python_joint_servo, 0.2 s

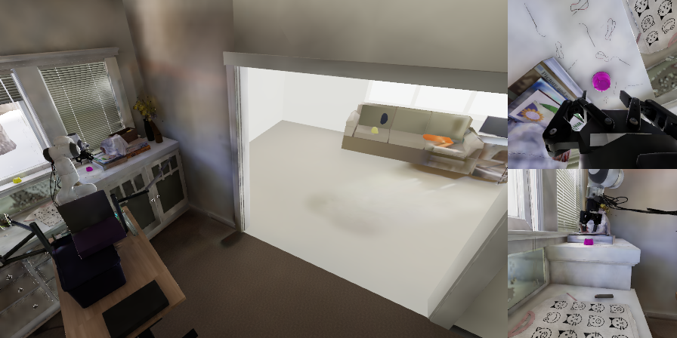R joints -6 4 -10 -115 -1 131 5, 596 -178 294, 18 -8 -98, 34 94 -1, 78. Camera -2008 -5 1477, 63 -58 -52, -68 -73 0
arm.servo_j([-0.106, 0.072, -0.179, -2.000, -0.017, 2.279, 0.084])
arm.gripper.move(0.078)

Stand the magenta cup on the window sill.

arm.servo_j([-0.115, 0.094, -0.182, -1.973, 0.011, 2.272, 0.046])
